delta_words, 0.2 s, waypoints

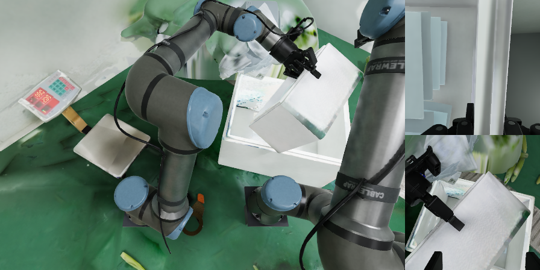R 440 378 482, 1 88 47, 100 -1 1, 88. L 389 566 550, 76 32 -57, 26 -95 -19, 24. Camera 1204, 0 87 49, 100 0 0

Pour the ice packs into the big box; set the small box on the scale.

R right 0 L right 40 down 6 away 5 tipnear 1 tipright 2 close 24
